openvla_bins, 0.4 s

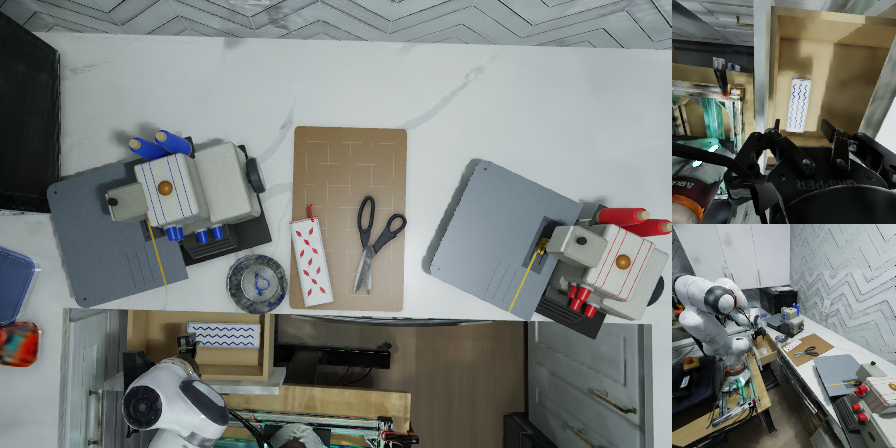R -324 313 1155, -2 4 100, -5 -100 4, 73. Camera 1147, 0 -3 -100

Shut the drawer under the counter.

104 162 126 129 124 16 212
